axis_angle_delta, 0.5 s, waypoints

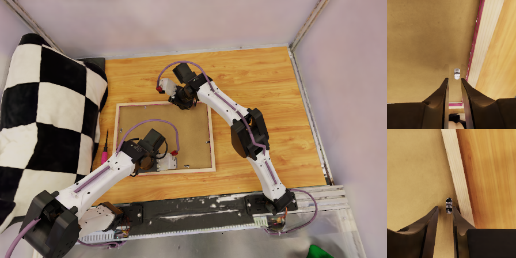R 447 21 29, 13 49 -86, 96 -27 -1, 17. L 185 197 41, 1 1 -100, -100 0 -1, 14. Camera 59 -8 844, 32 -2 -95, -8 -100 -1

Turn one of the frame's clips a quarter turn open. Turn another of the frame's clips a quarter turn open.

right position: -0.1 -1.0 2.5; rotation: -0.95 0.21 -0.21 1.5; gripper: 1.4
left position: 4.2 2.7 2.0; rotation: -0.12 -0.07 0.99 18.4; gripper: 1.4
